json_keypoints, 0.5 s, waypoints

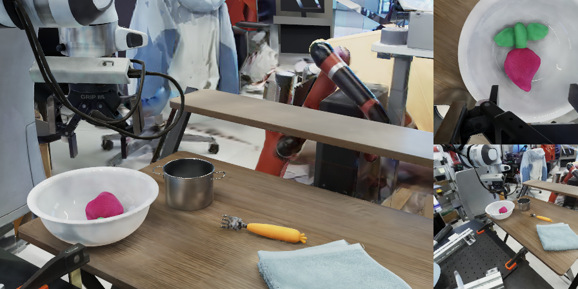R 503 262 128, 0 0 -100, -56 83 0, 79. Camera -37 -376 459, 75 56 -36, 60 -80 0
{"arm": {"points": [503.2, 261.9, 247.8, 531.1, 221.3, 127.6, 474.9, 303.5, 128.0]}}

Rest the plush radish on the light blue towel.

{"arm": {"points": [502.7, 260.7, 143.4, 533.0, 220.8, 23.4, 472.1, 300.5, 23.4]}}
